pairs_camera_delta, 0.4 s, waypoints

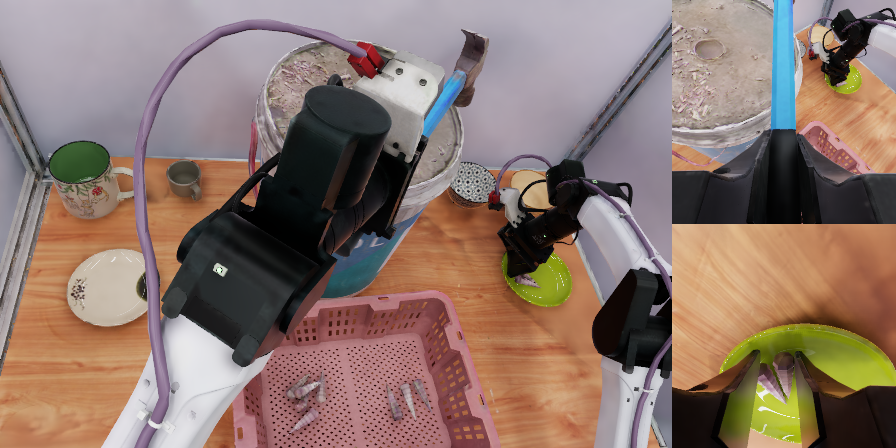R 364 85 1060, -43 41 81, 61 -53 59, 29. L 54 -48 532, 49 -44 75, 84 48 -26, 21. Camera 867, 16 -57 -81

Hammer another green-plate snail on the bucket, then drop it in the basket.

R: position x=+4 y=+4 z=+6 rotation rx=+0.6 ry=+0.8 rz=+0.2 grip=-12 | L: grip=-21
